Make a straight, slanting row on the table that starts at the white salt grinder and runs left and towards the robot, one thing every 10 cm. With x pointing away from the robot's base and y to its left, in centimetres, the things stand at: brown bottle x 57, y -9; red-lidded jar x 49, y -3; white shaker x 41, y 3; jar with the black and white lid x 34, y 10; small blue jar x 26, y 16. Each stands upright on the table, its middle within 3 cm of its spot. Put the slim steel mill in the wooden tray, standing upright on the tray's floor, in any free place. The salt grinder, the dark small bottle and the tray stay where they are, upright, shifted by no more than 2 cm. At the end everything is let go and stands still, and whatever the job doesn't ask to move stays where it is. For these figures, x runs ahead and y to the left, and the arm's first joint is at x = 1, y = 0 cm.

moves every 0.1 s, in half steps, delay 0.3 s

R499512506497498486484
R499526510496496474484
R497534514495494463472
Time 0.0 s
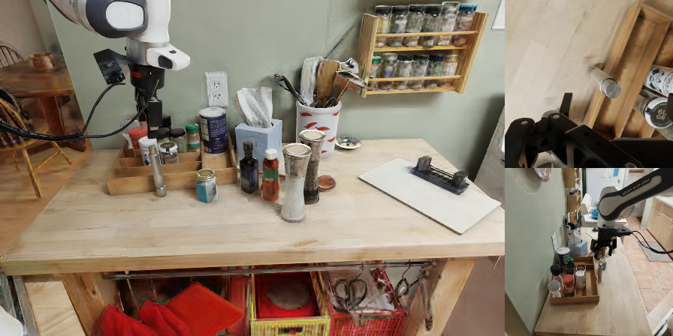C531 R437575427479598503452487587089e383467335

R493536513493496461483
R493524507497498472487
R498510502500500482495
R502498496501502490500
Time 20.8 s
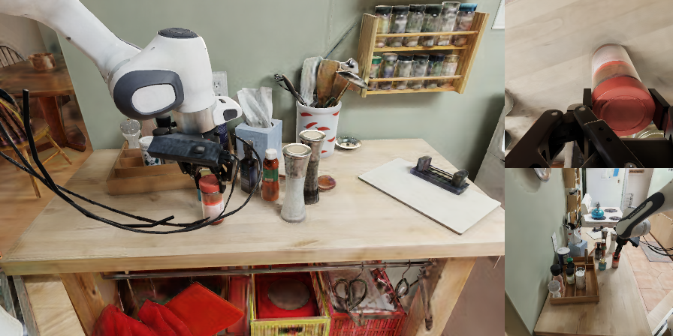C531 R478600401505599513405500532056e395469339

R498496500500502500526
R498482500498502500516
R498468500496502502506
R495442512492502501500
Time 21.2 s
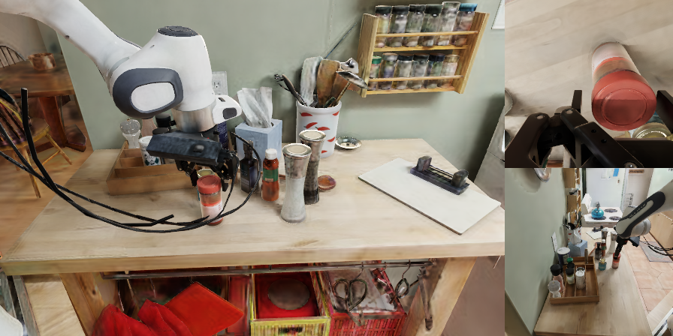C531 R477599401504599514405500531083e394469338

R496422524490502501500
R494434550488502501500
R490458569488502501500
R486502587486502503500
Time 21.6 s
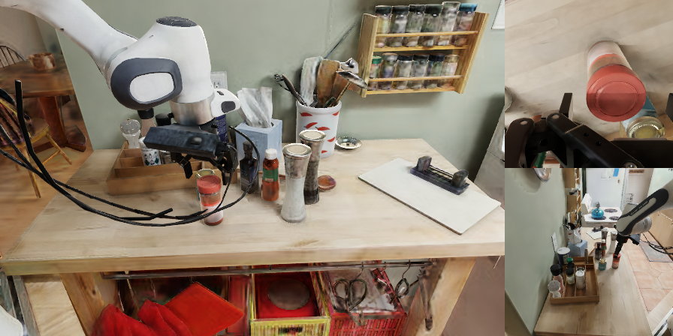C531 R476593402503599512405499532089e392468336

R485538599484500503500
R492560594484500503500
R498572586484500503500
R508570565488502503500
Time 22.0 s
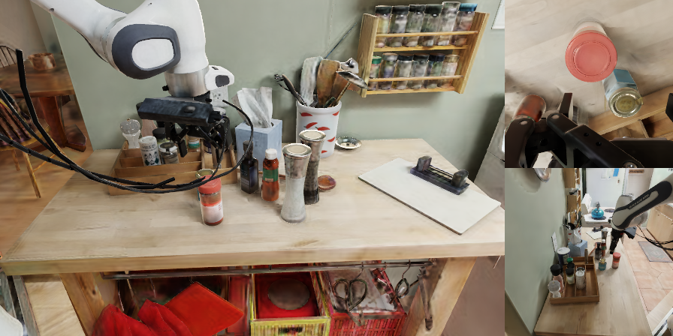C531 R471587412502600508405499532089e391468338

R514566547490502501500
R517548532492502499500
R518532522494502497500
R518520520
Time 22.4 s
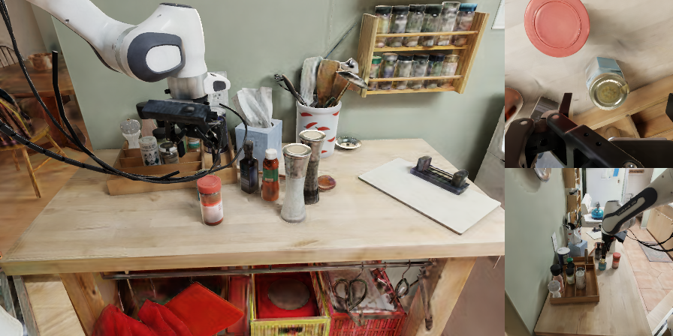C531 R468595421499600502405499531089e396470345

R517514518
R515514515
R513514513
R511516513
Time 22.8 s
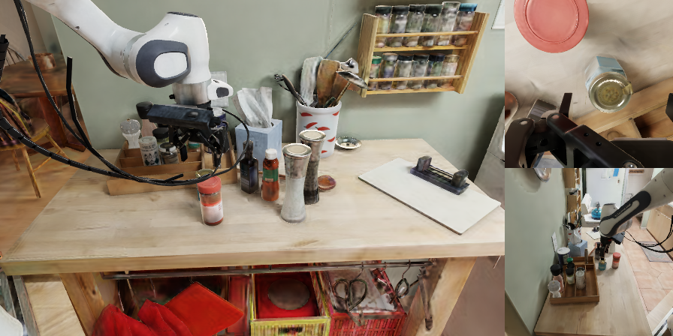C531 R469597423499600501405499532089e399471348

R509512509
R509508507
R508504501
R504498498
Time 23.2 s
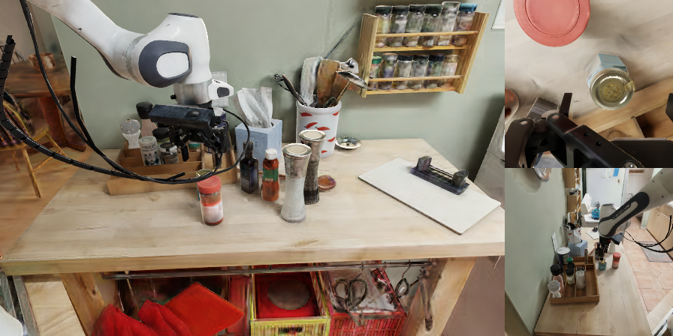C531 R470598424500600500405500532089e400472349

R500496496
R498496498
R496496498
R496496498
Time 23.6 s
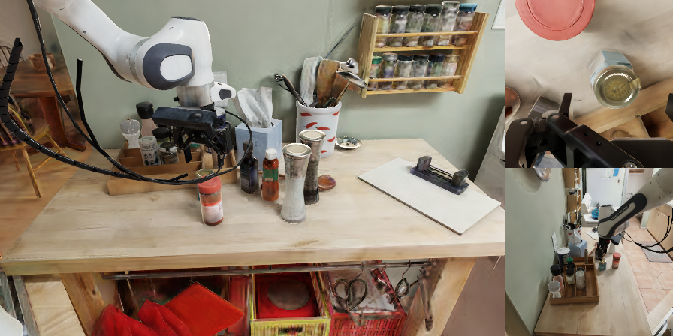C531 R471599424500600500405500532089e401473351

R496496498
R496496498
R496496498
R496496496
R496496496
R496498496
R496500496
R496502496
R496502496
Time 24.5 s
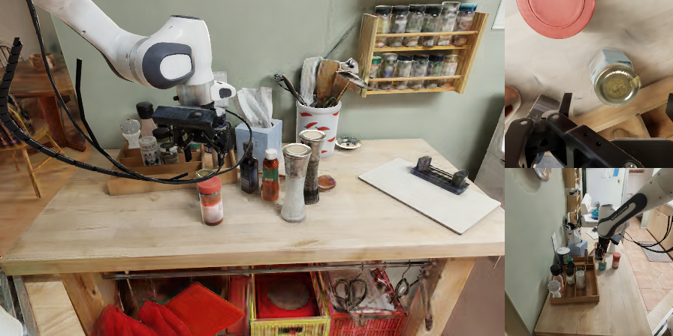C531 R471599425501600500405501532089e401473350

R496502496
hold
hold
hold
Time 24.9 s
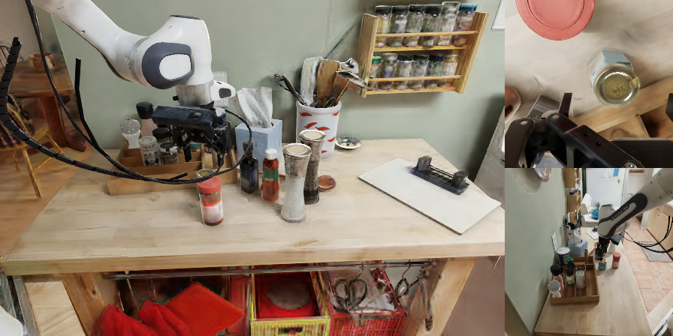C531 R471599424500600500405501532089e400472350

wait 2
R500522496
R499538494
R499550492
R502544496
R506544501
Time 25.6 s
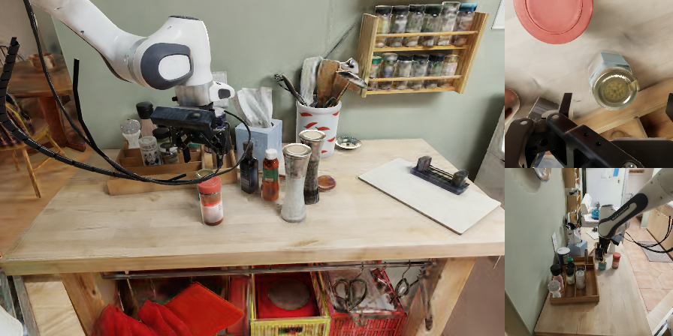C531 R470600423500600500405500532089e400472350

R508542505
R510540505
R509538507
R509536507
